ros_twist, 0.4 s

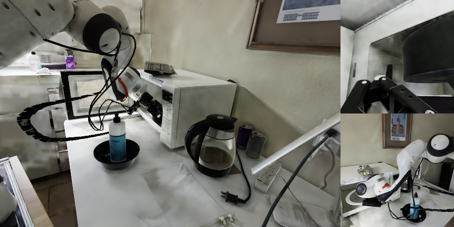R 731 99 96, 44 -66 -60, 83 55 0, 77. Camera 70 -513 465, 70 61 -36, 67 -74 7

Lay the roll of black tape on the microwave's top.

twist: {linear: {x: 0.002, y: 0.002, z: -0.002}, angular: {x: 0.01, y: 0.00, z: 0.00}}
gripper: {position: 0.073}
